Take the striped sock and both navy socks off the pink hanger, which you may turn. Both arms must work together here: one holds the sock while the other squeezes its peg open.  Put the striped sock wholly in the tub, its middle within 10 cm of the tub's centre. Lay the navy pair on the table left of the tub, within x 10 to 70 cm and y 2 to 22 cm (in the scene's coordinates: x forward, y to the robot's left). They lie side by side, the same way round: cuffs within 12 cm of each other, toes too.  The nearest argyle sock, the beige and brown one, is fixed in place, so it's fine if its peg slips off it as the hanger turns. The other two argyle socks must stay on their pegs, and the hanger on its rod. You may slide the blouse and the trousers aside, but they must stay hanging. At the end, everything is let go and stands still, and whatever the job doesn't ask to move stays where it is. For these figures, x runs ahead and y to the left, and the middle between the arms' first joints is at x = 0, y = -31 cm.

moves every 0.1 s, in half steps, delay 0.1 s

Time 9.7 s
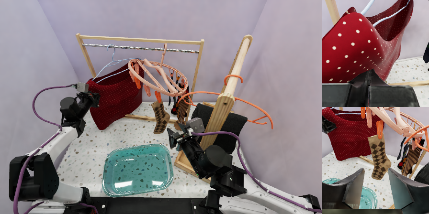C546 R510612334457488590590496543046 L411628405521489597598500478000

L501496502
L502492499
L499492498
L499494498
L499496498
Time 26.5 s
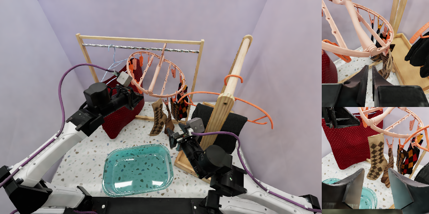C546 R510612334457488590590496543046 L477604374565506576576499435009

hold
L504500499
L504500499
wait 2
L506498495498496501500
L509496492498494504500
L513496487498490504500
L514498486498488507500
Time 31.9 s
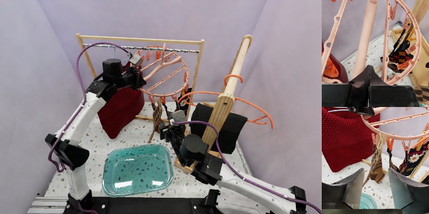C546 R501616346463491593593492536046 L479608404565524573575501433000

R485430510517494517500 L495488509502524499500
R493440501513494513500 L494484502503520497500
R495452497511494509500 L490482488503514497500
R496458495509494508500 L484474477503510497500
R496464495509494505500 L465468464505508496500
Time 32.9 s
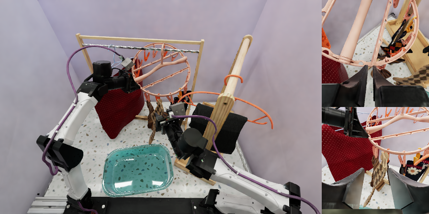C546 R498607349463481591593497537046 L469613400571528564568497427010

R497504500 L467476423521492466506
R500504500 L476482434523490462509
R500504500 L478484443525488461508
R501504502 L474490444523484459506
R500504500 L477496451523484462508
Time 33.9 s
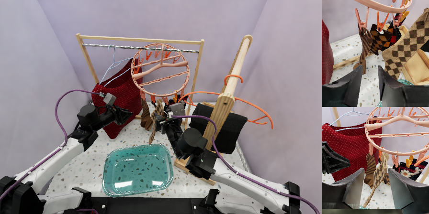C546 R498607349463481591593497537046 L458634375566506575574482436032

L499522464519492473506
L497508471516494479500
L496496477518492477500
L497484481520492478500
L498490478519492479500
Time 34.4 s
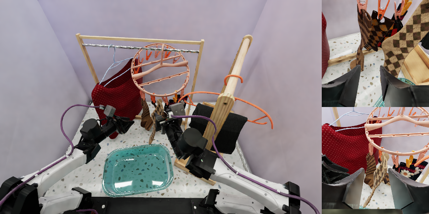C546 R498607349463481591593497537046 L458646370563498578576479438039

L496494480515494480500
L496484485516494482500
L497476490516496482500
L499478490513496484500
L499480493511496485500
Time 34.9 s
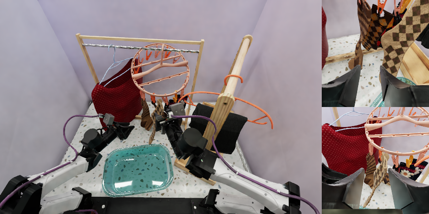C546 R498607349463481591593497537046 L458651366561493579576477439039

L499486493508496488500
L499492493508498488500
L500496494505498488500
L500494494504498489500
L500488497505498491500
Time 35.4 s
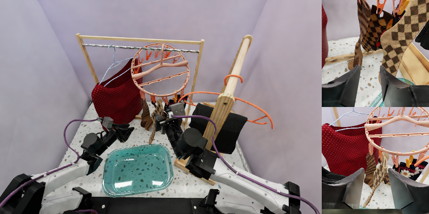C546 R498607349463481591593497537046 L458652365560489579576476440039

L502480499505498491500
L500480500505500491500
L500484500504500492500
L502486499502500493500
L500490500
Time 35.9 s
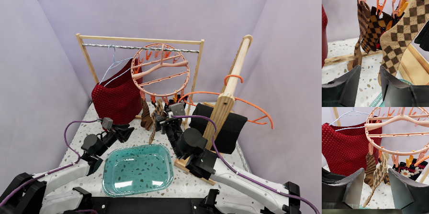C546 R498607349463481591593496537046 L458651365559486580576476440039

L500494500
L500496500
hold
hold
hold
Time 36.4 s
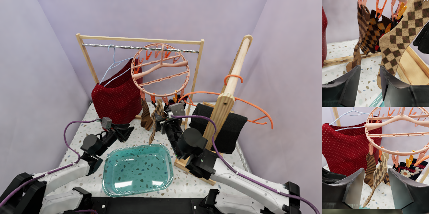C546 R498607349463481591593496537046 L458650365559485580575474440039

hold
L505502512502502499509
L511502522503506497509
L521504547504512492511
L531496568505518488506
L527472561513518487500
L530450566520520483505
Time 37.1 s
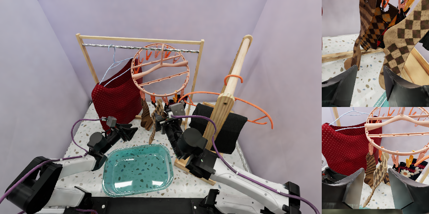C546 R498607349463481591593496537046 L461659371561489579573470439052

L531442565523522481500
L530444561521522482500
L532458567519520482500
L536460561518520485500
L541452562521516485500
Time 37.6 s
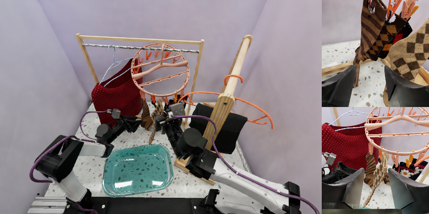C546 R498607349463481591593496537046 L467657385567479571563466430056

L540456558520512486500
R487506506498502501500 L539456546518508487500
R475512513497504503500 L540456542518506487500
R453520529495508504500 L534462531515504490500
R436520536495510509500 L526468522512504493500
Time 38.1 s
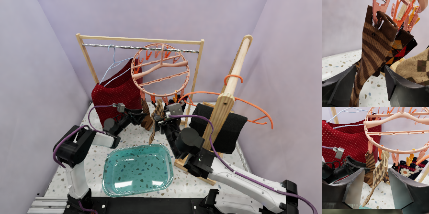C546 R497610351464484592593495535046 L473654394568470567558467426056

R436506533497510515500 L514472517509500495500
R436488533501512523500 L506472516509498495462
R441468536504514530500 L504474515507498496462
R444460536507516533500 L506478513506500498472
R440470540507518533505 L506480513506500498479
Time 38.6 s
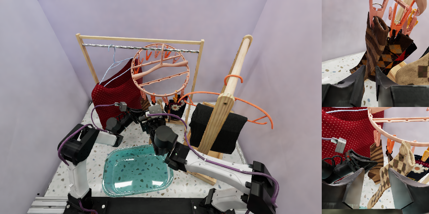C546 R482622360471491595596494528046 L475653396568467566557468425019

R439478543507520530505 L506480513506500498481
R446476538507518530500 L506482513504500499489
R451478544508522528500 L505486512
R457478549509524526500 L504490507
R467472541509522524500 L503498503
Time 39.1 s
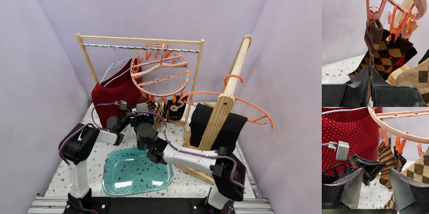C546 R471628370485489598599500515050 L476650397568464564557469423004

R481480552510528515500 L501504502
R498482557509532505500 L501506502
R503472557511530504500 L501506502
R508476553508530501500 L501504502
R513476544507526499500
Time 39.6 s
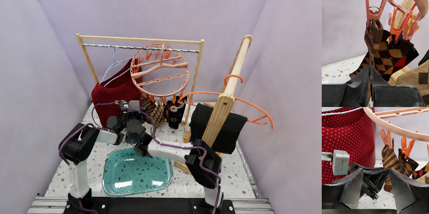C546 R466631379499487599600500501050 L476651398568465565557469424004

R510472536508522501500
R509474529508518501500
R508476525507516499500
R507476520506514500500
R505474519506512500500
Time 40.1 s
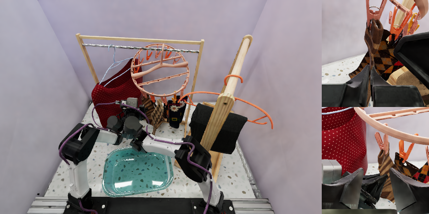C546 R467632386511485598599497489050 L477651398568466565557468424004

R503474519507510502500
R504476520507510502500
R503480519506508500500
R502484514503506500500
R499486508 L500496497
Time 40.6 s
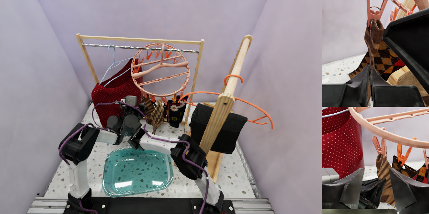C546 R468631389517483597598497482050 L476651398567466566557467425004

R498486507 L502494496
R497486505 L502494496
R497486505 L502494496
R497486505 L500494497
R497488505 L500494497
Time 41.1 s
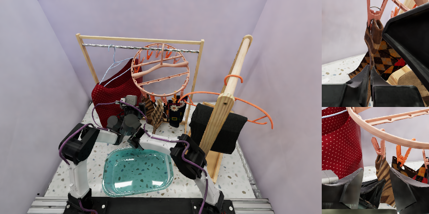C546 R468631389518483597598497481050 L476651398567466566557467425004

R498492504 L500496497
R498494501 L500496497
R497498500
hold
hold
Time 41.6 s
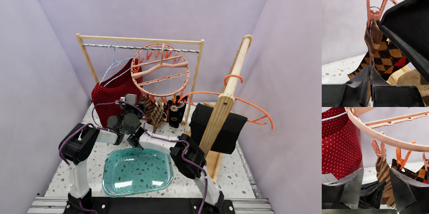C546 R468630390519483597598497481050 L476651398567466565557468424004

hold
R500498506500500497500
R502496514502502496500
R507492530501506492500
R513492547501510489500
R516494557500512487500
R516492557500510487500
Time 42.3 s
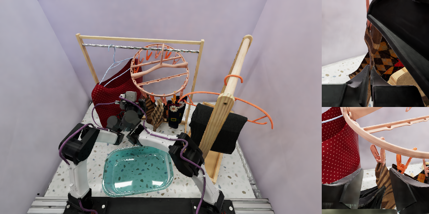C546 R470628396523482596597494475050 L476650398567465565557469424004

R508492538501506489500
R503494531499500490500
R501494526499498493500
R498492525
R496492524
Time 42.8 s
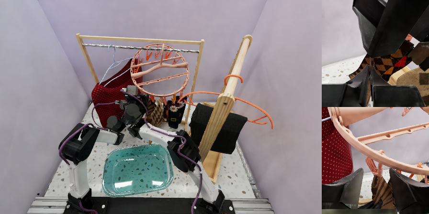C546 R473627402526482595595489471050 L476650398567465565557469424004

R499494524
R503494519504498502491
R505490512504500505491
R505488506506508508483
R506490500506512508490
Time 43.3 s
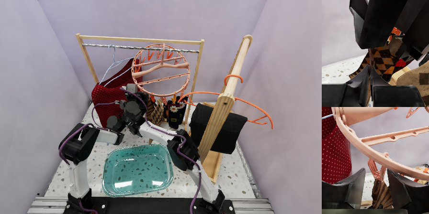C546 R473628405526482595595486471041 L476650398567465565557469424004

R510492499506520508483
R515494496505524509490
R518494493506526510487
R525494489505528512491
R527492485503524510493
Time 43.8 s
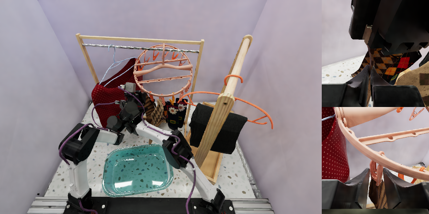C546 R473628407537479591591488460024 L476650398567465565557469424004

R524490482503520510494
R520492483502512509494
R517492486501510510494
R515494487501508510504
R515494487502506512500
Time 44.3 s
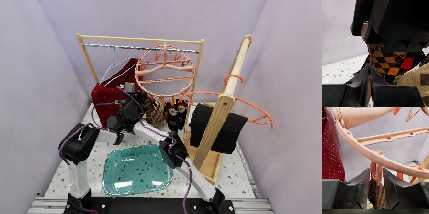C546 R474627407542478588588488455024 L476651398567465566557468425004

R514494488502506512500
R512494490502504512500
R512496493501504510500
R509496495501502507500
R507496496 L497500503
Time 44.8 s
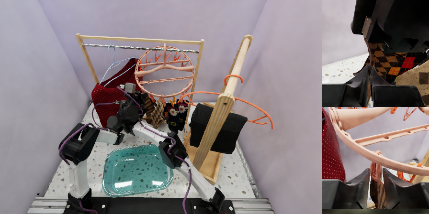C546 R475627405544479587588492454024 L477651398568465565557469424004

R506496498 L497500503
R506496500 L497500503
R506496500 L497500503
R506494500
R503494500
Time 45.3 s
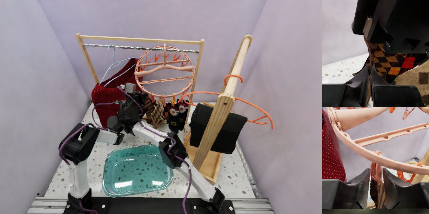C546 R475627405544479587588492453024 L477651398568465565557469424004

R503492500
R503492500
R503492500
R503492500
R503492500 L498504501
R503492500 L498508501
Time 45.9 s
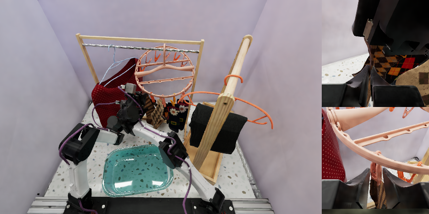C546 R475628405545480587588492453024 L477651398568465565557469424004

R503492500 L497518500498500501496
R503494500 L497528500497500503496
R503494500 L492534496495500504496
R503494500 L489540493494498505496
R503494500 L479538484494496508496
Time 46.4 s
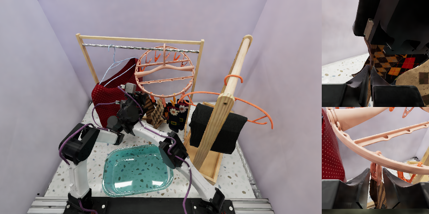C546 R475628405545480587588492453024 L477651397568466565557469424004

R503494500 L469528479496494508496
R501494502500500500515 L458510475499494508496
R500494503500500500515 L450486474505492509496
R495494504502500499522 L443462472509490508496
R481498503503496497511 L443456472509488508496
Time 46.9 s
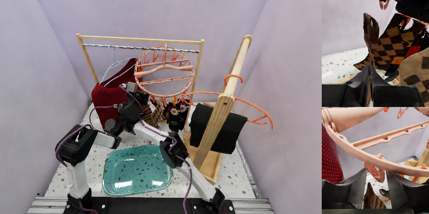C546 R477627406547481586587493451039 L472656394567472568560468427004

R473500502503494497508 L441456474508488509496
R467508504502494493500 L440458478506486510496
R465516505499494490500 L435460479505484512496
R464524507498492488500 L435462479505484512496
R456542500496488483500 L438464473503482513496
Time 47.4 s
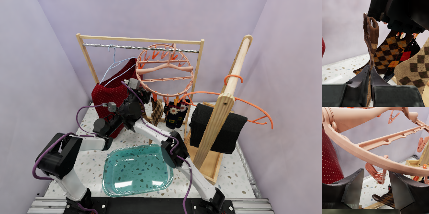C546 R479621405550481585586500450048 L461645390562469572567475430004

R451552491495486481500 L442462471503482513496
R442554465496478483500 L447460461500478516496
R442532437502470490500 L448458457499476517496
R436508408507456502500 L450464459497474518496
R429488390512444511500 L448468463494472518496
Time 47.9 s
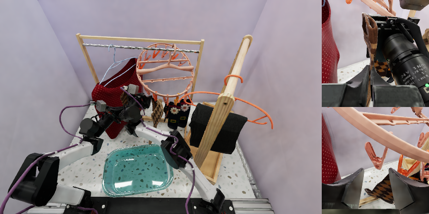C546 R479630400545484588588489454048 L452629380558468575575485436004

R422480382511428519500 L452484480493472514496
R421480387508416522500 L460504492489476512496
R437484396504414520500 L472522508486482509496
R442488400503412519500 L480532517487486506496
R463494400499418508500 L484526516491490505496
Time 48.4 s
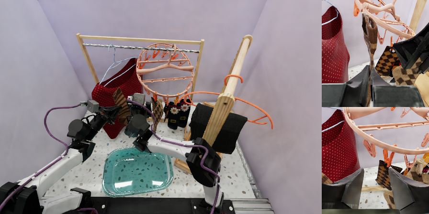C546 R479617376513482598599507488048 L447624375552472581582489444004

R479502400496422495500 L487514513495492504496
R506502404497432484500 L489510509497494503496
R525496406499440477500 L489508509498494501496
R535498414501448473496 L491504508
R538504424503454469500 L492502506
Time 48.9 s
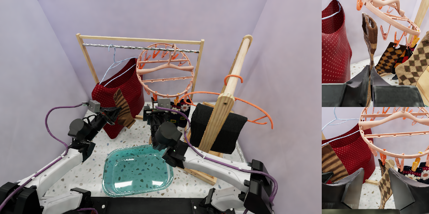C546 R492607359485479597598510518048 L446626376551474582583489446004

R515520446500462469500 L497502505
R493536467499468467500 L500502503
R458552488494474468500
R436568504491478468500
R430568509490482469500
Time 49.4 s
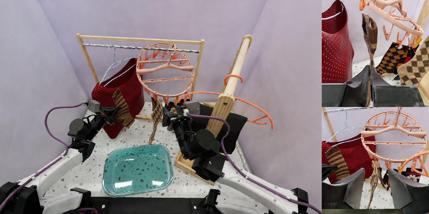C546 R506599347471474592595506531044 L445626376549474583584490447004

R432560510492484475500
R437552511492486478500
R439548512493488480500
R447546511495490481500
R462534508496492485500
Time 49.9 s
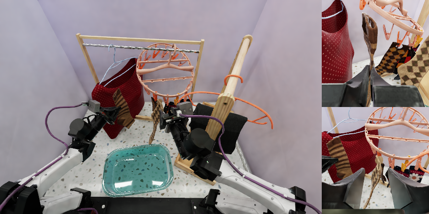C546 R502604348466479592594500535044 L445626377549474583584489447004

R479516500499496493500
R492500496
R497494497
R503494500
R504494502
